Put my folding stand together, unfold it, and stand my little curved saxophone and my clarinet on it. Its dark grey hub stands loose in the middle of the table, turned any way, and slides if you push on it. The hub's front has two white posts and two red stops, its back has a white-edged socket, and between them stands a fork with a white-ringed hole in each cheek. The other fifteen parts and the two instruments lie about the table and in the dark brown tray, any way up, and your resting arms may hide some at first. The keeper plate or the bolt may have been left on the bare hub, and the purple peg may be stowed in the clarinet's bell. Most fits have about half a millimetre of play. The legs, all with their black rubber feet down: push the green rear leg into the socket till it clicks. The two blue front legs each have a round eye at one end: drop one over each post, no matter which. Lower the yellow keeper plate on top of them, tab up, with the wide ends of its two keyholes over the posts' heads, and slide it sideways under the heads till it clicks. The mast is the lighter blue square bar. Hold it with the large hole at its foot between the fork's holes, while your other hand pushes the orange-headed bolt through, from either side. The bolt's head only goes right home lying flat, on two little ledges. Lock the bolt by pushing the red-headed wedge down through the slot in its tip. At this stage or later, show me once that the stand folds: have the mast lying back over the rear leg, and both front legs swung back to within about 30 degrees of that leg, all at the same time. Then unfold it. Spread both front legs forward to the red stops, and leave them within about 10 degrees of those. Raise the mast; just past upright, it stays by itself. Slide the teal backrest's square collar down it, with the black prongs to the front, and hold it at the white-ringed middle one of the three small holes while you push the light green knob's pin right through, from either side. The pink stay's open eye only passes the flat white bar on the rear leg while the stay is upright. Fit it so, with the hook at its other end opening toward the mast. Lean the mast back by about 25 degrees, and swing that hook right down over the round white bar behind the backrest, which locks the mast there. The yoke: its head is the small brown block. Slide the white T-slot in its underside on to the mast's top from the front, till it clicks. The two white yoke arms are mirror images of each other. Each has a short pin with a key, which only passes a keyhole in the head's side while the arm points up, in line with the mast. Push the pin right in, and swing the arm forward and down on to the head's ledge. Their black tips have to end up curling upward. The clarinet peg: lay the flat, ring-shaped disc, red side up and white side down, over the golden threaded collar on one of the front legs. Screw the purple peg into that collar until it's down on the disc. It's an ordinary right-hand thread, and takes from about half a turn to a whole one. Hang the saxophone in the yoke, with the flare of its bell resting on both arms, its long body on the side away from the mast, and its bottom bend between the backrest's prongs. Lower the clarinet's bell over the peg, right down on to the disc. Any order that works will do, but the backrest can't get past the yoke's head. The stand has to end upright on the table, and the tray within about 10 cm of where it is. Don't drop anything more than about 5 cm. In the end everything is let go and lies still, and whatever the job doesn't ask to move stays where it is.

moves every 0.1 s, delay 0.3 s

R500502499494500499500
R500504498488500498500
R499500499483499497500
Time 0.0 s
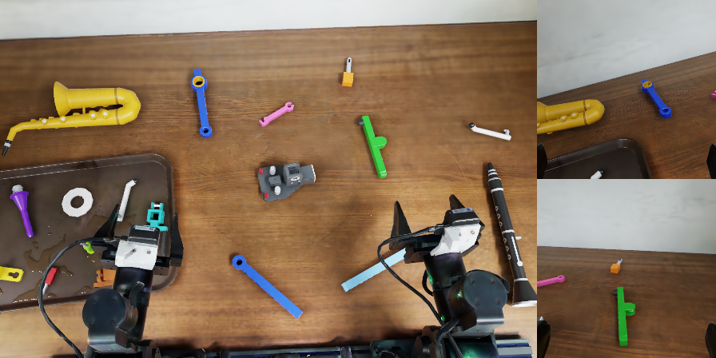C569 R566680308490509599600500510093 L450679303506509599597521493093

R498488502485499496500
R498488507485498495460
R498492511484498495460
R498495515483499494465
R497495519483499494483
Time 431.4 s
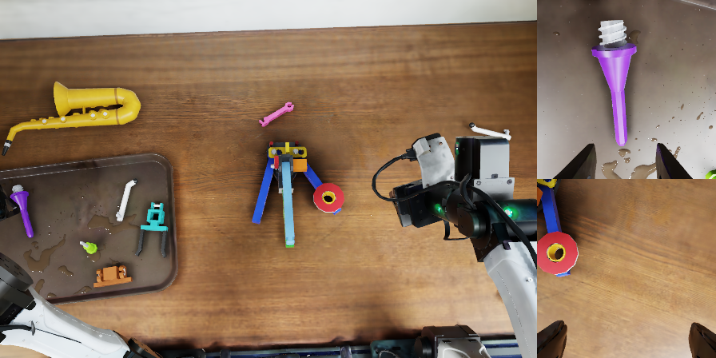C569 R562683313484586548595500532073 L376707310512597520593482533035

L499504500
L499503500
L500503500
L500503500
L500503500
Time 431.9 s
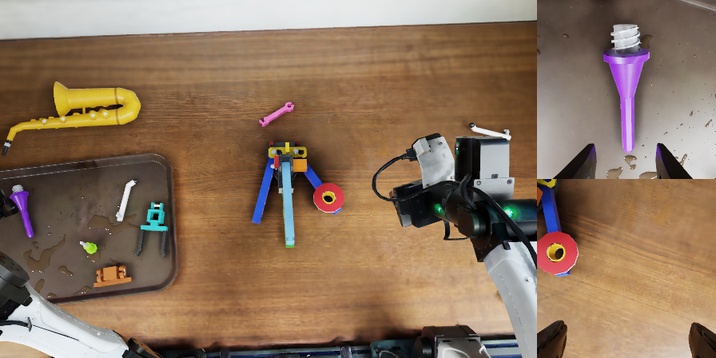C569 R562683313484586548595500532073 L374709310512597519592482535035

hold
hold
hold
hold
L503509504500501500500
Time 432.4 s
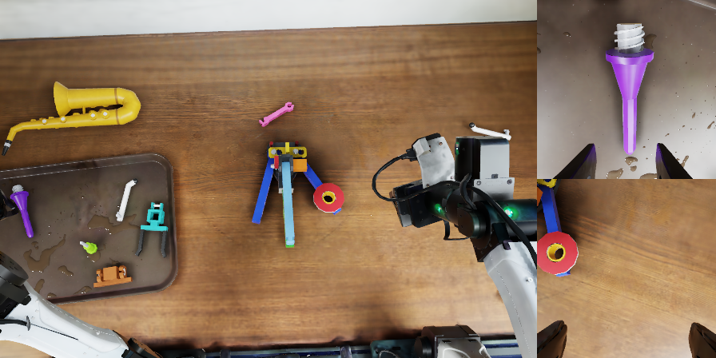C569 R562683313484586548595500532073 L374710310512597518591481537035

L505517506499501501500
L507518506
L511521503
L513522502497502500500
L514522501497503500500
L514521500496502499500
L512519499496502499500
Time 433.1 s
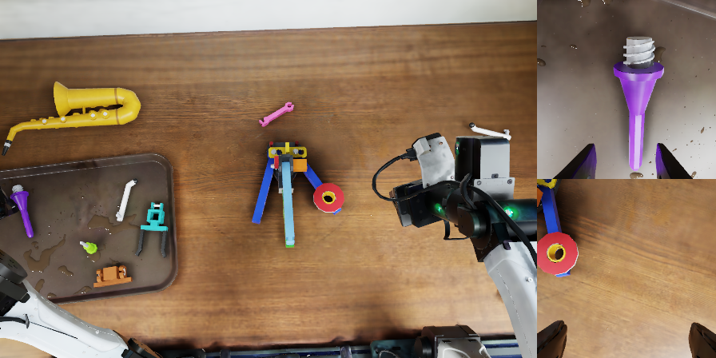C569 R562683314484586548595500532073 L372713312510597520591483538035

L511518499497502499500
L512517498497502499500
L512517498497502499500
L512517499497502499500
L511515499497502499500
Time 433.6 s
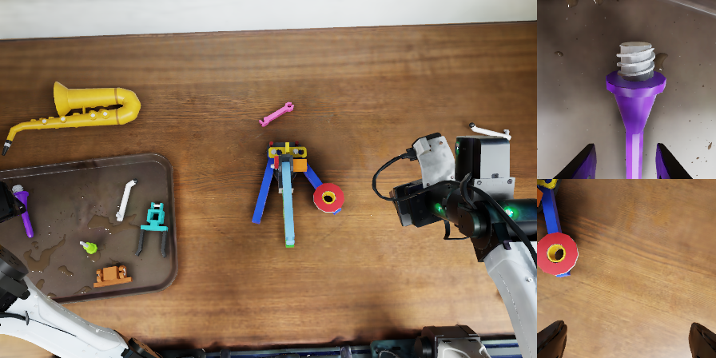C569 R562683314484586548595500532073 L373717313510598520591483537035

L511512498497502499500
L511510497497502499500
L511510497497502499500
L511510498497502499500
L510510498497502499500
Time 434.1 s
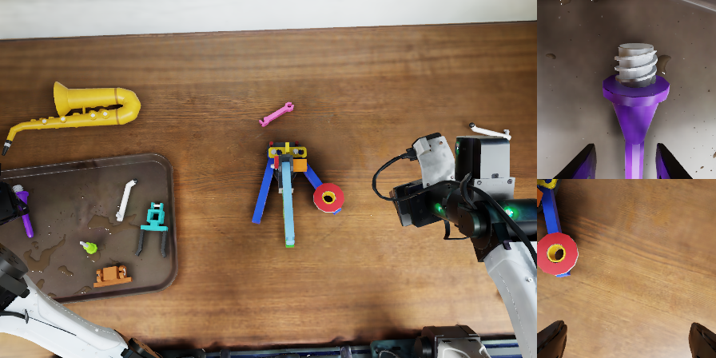C569 R562683314484586548595500532073 L373719313510598520591483537035

L508507498
L504504498
L502502499
hold
hold
L500500500500500500465
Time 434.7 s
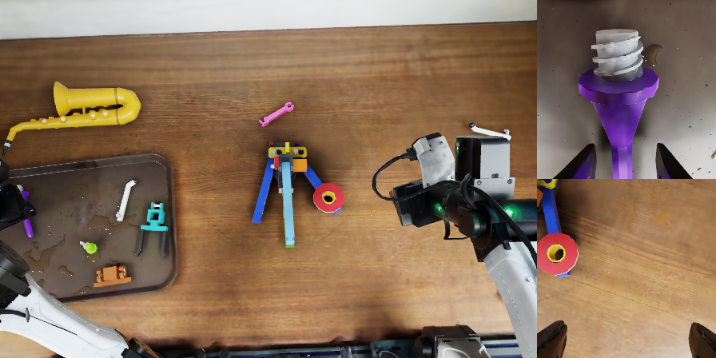C569 R562683314484586548595500532073 L376721313512598517592483536035

L500500500500500500465
L500500500500500500488
L500500500500500500490
L500500500500500500490
L500500500500500500490
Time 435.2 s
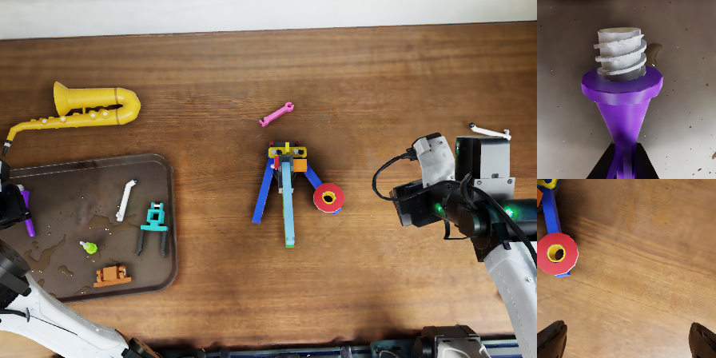C569 R562683314484586548595500532073 L376722313511598517592483536011

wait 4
R493496498502494498500 L500489500
R485491497505489496500 L500478500
R472486496508483494468 L504471502500498495490
R463482496510480492468 L506465506500495492490
R460483497510481491484 L505464514503492491490
R461486499509483491500 L510468517504491489490
R469489501508487493500 L512477515503492489490
R469489503508489493500 L515480515503492489490
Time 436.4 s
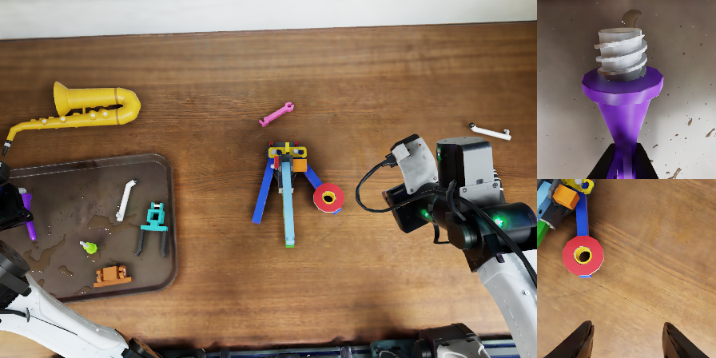C569 R552679312479584550588494547041 L380716310520597511589478539011

R465491503508489493500 L517480515503491488490
R462493503508489493500 L519479515503491488490
R462494504507490493500 L520479516503491487490
R461494504507491493500 L523479516502491487490
R461494505507491494500 L523479516502490487490
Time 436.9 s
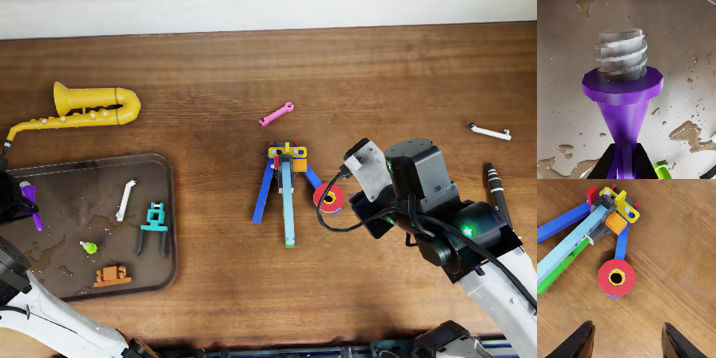C569 R536674311473580553575483564041 L387710312533594511580466549011

R460494505507491494500 L525479517502490487490
R459494505508491494500 L526478517503490486490
R459495505508490494500 L527478516503490486490
R459496504508490494500 L530477515502490486490
R458496505508490494500 L533477514502490485490
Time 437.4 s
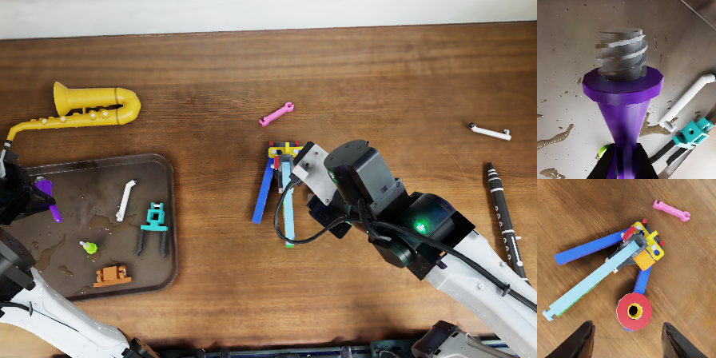C569 R519672311469578554562473574041 L397705315547587512568455558011

R458497504508489494500 L535477512501490485490
R458498505508489493500 L536474511501489485490
R457498504508488493500 L536471511502489485490
R457498504508488493500 L535469512503489486490
R456499504509487493500 L536469512502489485490
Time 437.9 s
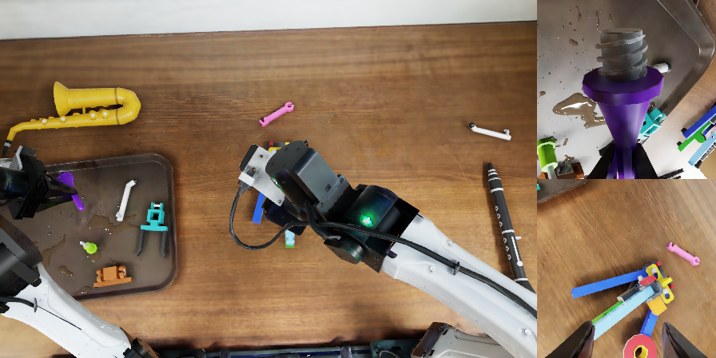C569 R502670312465576555549465580041 L409703318561578515553446565011

R455500505509487493500 L537470512502489485490
R456501504509487493500 L536471512502489485490
R456503504509486493500 L535470513503489485490
R455503504509485493500 L536469513502489484490
R458504504509485493500 L533470513502489484490
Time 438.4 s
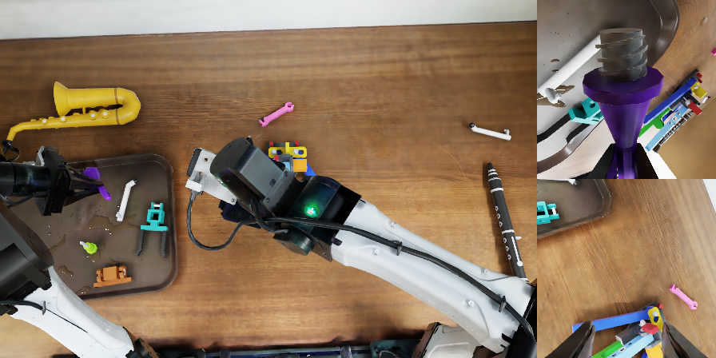C569 R484668314460574555534456583041 L423698321572567519536441572011

R460505504509485492500 L533470513502489484490
R464507503509485492500 L530470512502489485490
R467507502508486493500 L528470510502490485490
R473508500506488494500 L522471508502491487490
R477507499505489495500 L519473507502492488490
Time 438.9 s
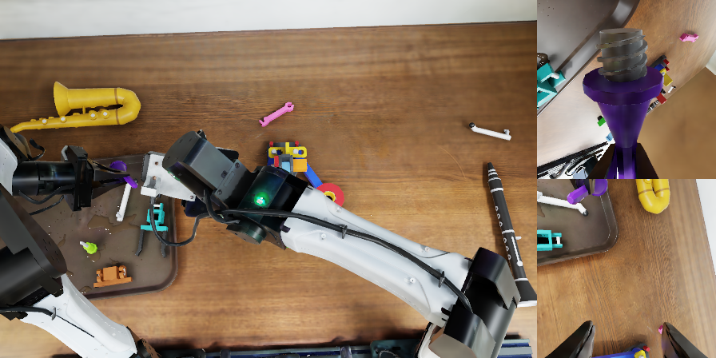C569 R468668317455571554517447583041 L436694324580555525518439577011

R480507497504490496500 L516475507502493490490
R482508497504491497500 L514476506502494491490
R483509496503492497500 L512477505502495492490
R484509496503492497500 L511478504502495492490
R484509495503492497500 L511478504503496492490
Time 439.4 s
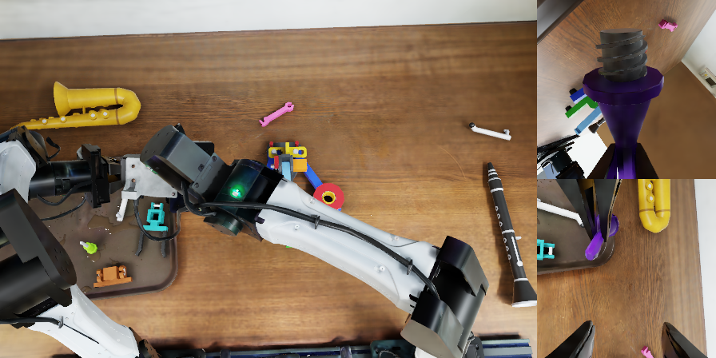C569 R461669320453570554505441581041 L444690326583546531505439579011

R484509495503493497500 L511478504503496493490
R484508495502493497500 L510478504504496494490
R487508495501495498500 L507479502503497495490
R490508494501496498500 L504480501503498495490
R491508494500496498500 L502483501504499496490
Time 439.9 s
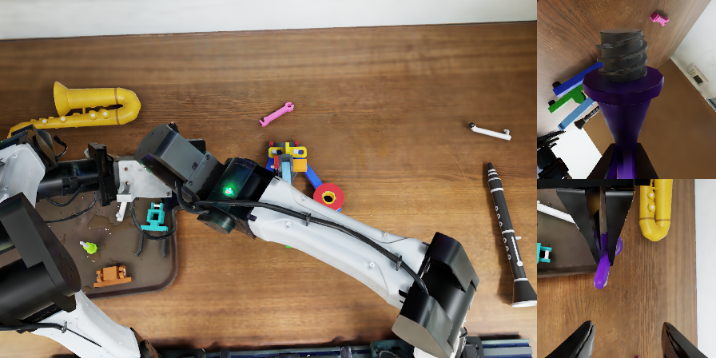C569 R458670321452569553499439579041 L447689328585542534498440580011

R491508494500497499500 L502483502504499497490
R492508494500497499500 L502484502504499497490
R494509494500497499500 L502485501504499498490
R496506496 L501489501503499499490
R499506498 L500494501
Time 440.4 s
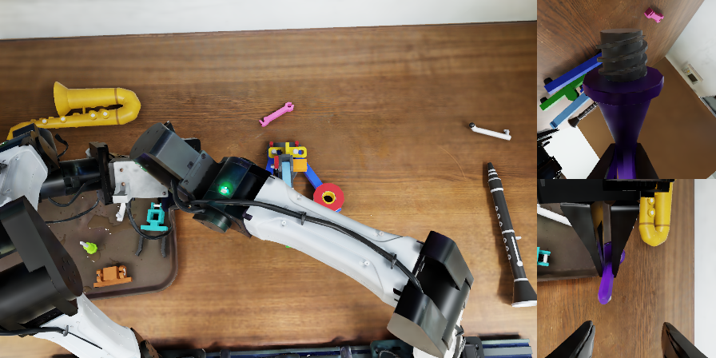C569 R456670321451569553497438578041 L448687328585539535495440580011

R501506499
R501506499
R501505499
R502505499
R502504499
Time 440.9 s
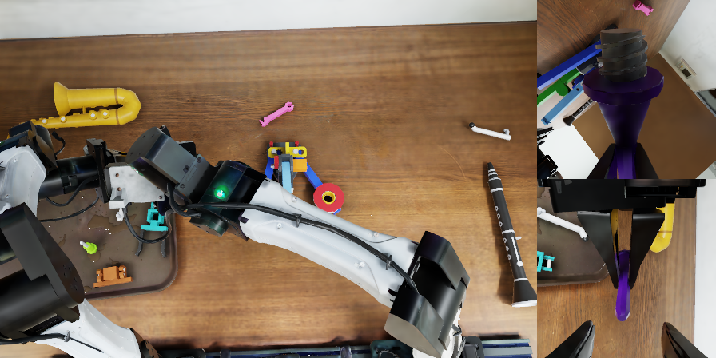C569 R455670320449569552495437578041 L449684328585537537493437578011

R502503499
hold
hold
hold
hold
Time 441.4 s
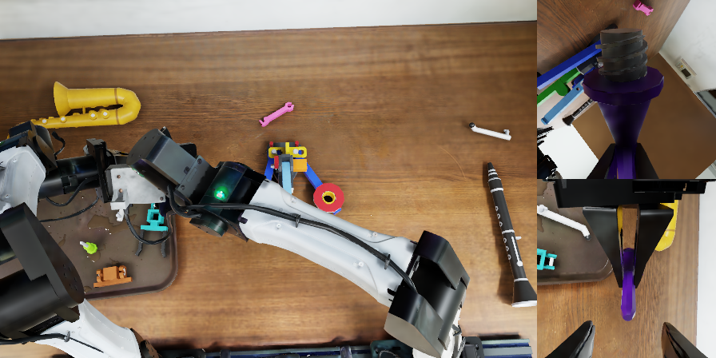C569 R455672319450570552494438578041 L449684328585537537493438578011

hold
R497504505
R495508510501501500500
R495510510
R496511511
R496506512
R495502511
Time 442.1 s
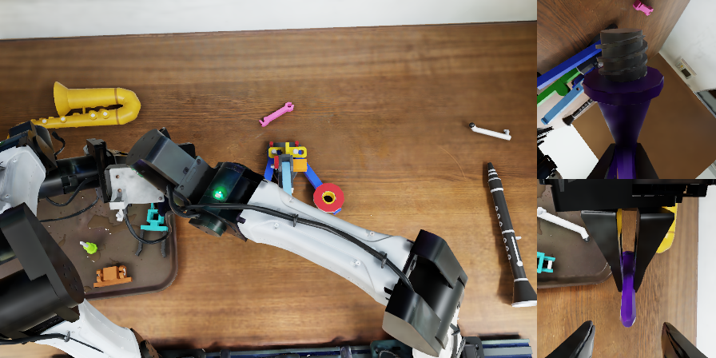C569 R454673320450569552494438578041 L449684328585537537493438578011

R495500511
R494498512
R495494511
R495493512502501502500
R494493513502501502500
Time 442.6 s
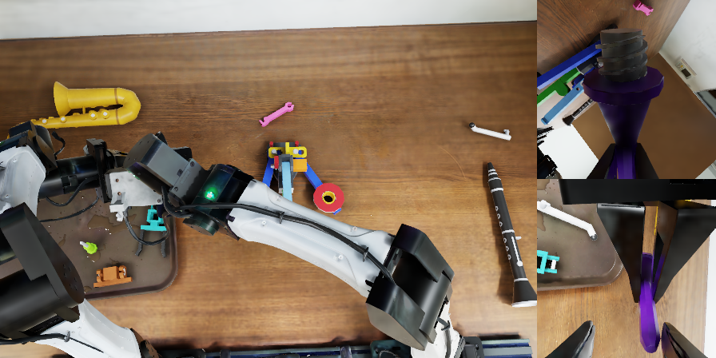C569 R452679321451571551492439579041 L449684328585537537493438578011

R494493513502501502500
R496492512502501503500
R498490511502501503500
R499490511502501502500
R500491510
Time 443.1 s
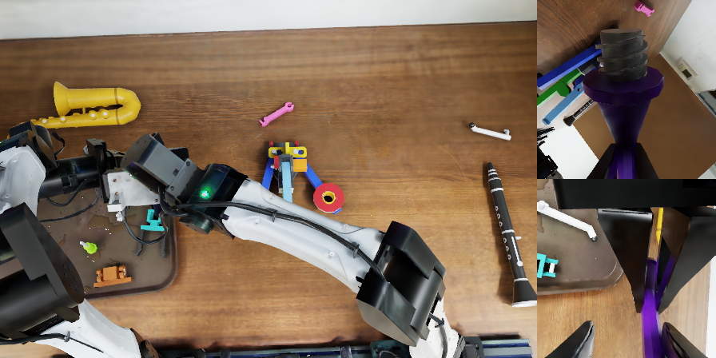C569 R451681321452571551491439578040 L449684328585538537494438578011

R500491510
R500492509
R501495506
R500498503
hold
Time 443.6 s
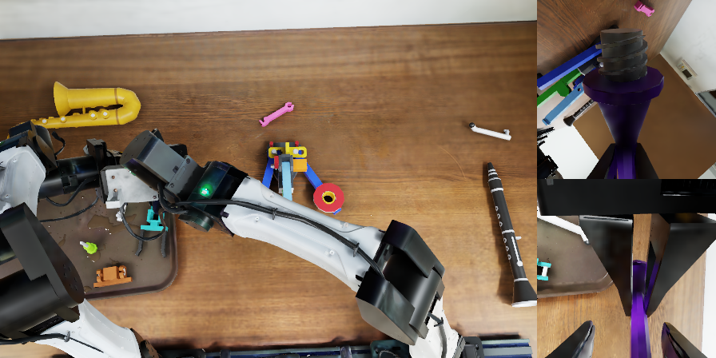C569 R450679323450570552493437578040 L449684328585538537494438578011

hold
R501500500500501500460
R501500500500501500460
R501501500499500500485
R500500500500500500490
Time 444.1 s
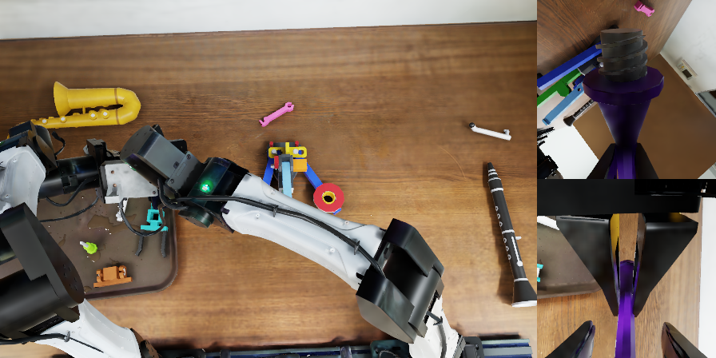C569 R450678324450569552493437577028 L449684328585538537494438578011

R500500500500500500490
R500500500500501500490
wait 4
L500500500501500500515
L500500500501500500515
L501500499500501500512
hold
hold
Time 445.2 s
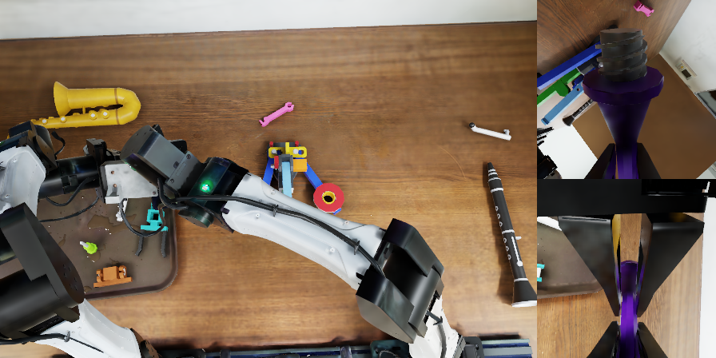C569 R450679324450570552493437578011 L449684328585537537493438578018

hold
hold
hold
hold
hold
